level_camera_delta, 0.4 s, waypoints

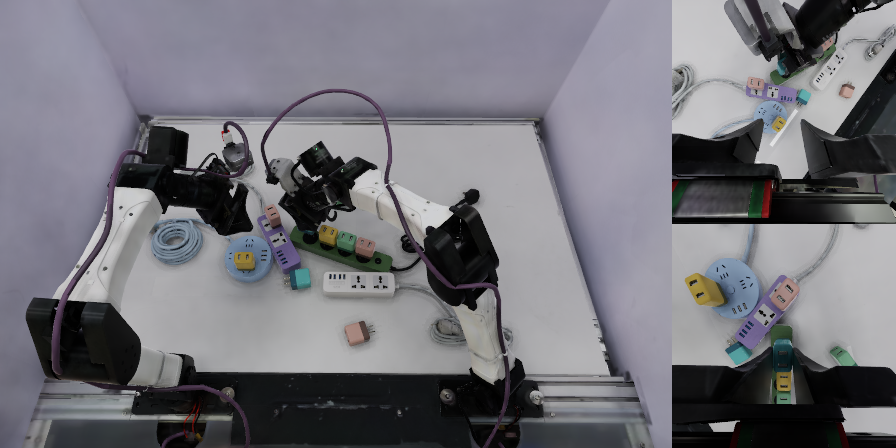R -79 839 527, -58 79 20, 37 3 93, 26. L -194 732 471, 65 69 33, 60 -19 -78, 63. Camera 934, -1 85 52, 100 1 0

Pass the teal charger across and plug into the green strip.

R507503499503501501474 L500500500500500500501
